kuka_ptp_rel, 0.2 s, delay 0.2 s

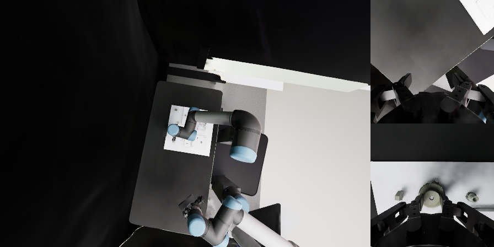R joints -186 -71 116 -136 -90 -7, 527 -172 38, 0 0 -100, 2 -100 0, 35. L joints -205 -117 117 -89 -89 17, 326 253 293, -1 2 -100, -67 -74 -1, 85. Camera 434 -82 1293, 2 -14 -99, -99 -16 0

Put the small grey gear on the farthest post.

R: PTP_REL {A1 -3.05, A2 -1.00, A3 0.11, A4 1.07, A5 -0.01, A6 -3.05}
R: GRIP(31.7)
